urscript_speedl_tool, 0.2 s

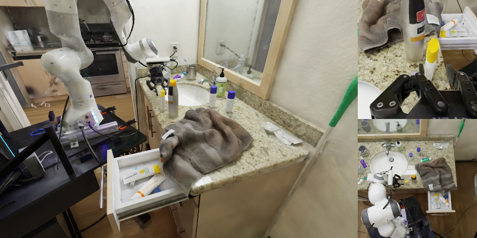R -98 371 891, 25 53 -81, -96 1 -29, 44. Camera 461, 0 52 86, 100 0 0

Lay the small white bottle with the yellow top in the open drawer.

speedl(in_tool([0.007, -0.001, 0.074, 0.01, 0.02, -0.02]), a=5)
rq_move(129)
